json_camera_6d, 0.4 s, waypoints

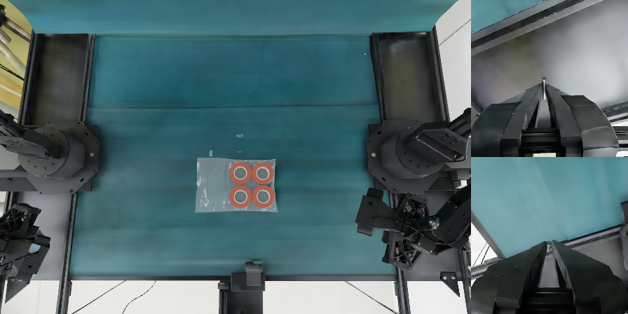R 353 169 660, 4 23 97, 36 -91 20, 4. L -501 193 713, 0 18 98, -36 92 -17, 3. Camera 781, 0 -20 -98
{"right": {"position": [0.353, 0.169, 0.660], "rotation": [-0.931, -0.342, 0.123, 0.361, -0.911, 0.200], "gripper": 0.004}, "left": {"position": [-0.501, 0.193, 0.713], "rotation": [0.933, 0.354, -0.060, -0.359, 0.918, -0.169], "gripper": 0.003}}

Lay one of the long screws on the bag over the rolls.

{"right": {"position": [0.234, 0.125, 0.674], "rotation": [-0.980, -0.183, 0.072, 0.194, -0.960, 0.201], "gripper": 0.000}, "left": {"position": [-0.502, 0.196, 0.707], "rotation": [0.936, 0.346, -0.064, -0.352, 0.917, -0.187], "gripper": 0.000}}
